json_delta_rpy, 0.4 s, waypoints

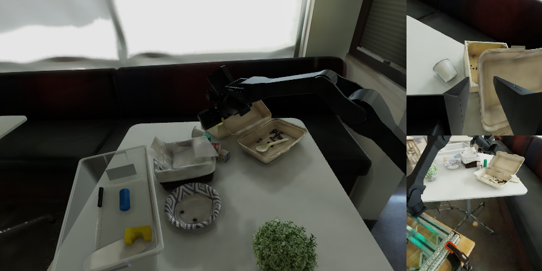R 639 -106 119, 64 -44 -63, -41 -89 20, 34. Camera 202 478 523, 56 -61 -56, -77 -63 -7

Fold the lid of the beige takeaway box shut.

{"arm": {"position": {"x": 5.3, "y": -4.1, "z": -4.4}, "grip": 0.39}}
